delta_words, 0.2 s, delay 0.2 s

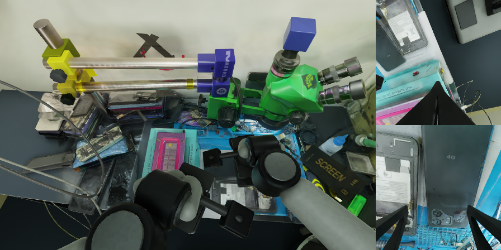R 119 546 173, 1 100 -1, -7 1 100, 84. L -16 438 62, 9 100 -4, -44 0 -90, 0. Camera 575, -5 86 50, 100 6 0

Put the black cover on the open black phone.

R left 3 up 4 away 4 tipaway 0 close 1 L down 2 tipaway 0
